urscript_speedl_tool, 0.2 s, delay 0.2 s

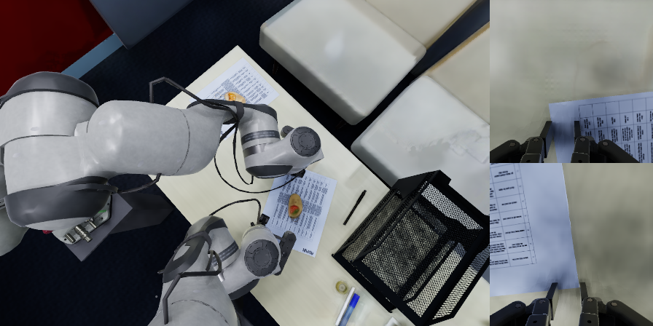R 38 838 -80, 2 100 3, -45 4 -89, 28. L 133 837 136, 2 100 -1, 89 -2 -45, 29. Camera 852, 0 98 19, 100 0 0

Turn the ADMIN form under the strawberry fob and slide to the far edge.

speedl(in_tool([0.000, 0.000, 0.000, -0.01, 0.04, 0.12]), a=5) # right
rq_move(174) # right
speedl(in_tool([0.001, 0.027, 0.002, 0.02, 0.00, 0.14]), a=5) # left
rq_move(173) # left
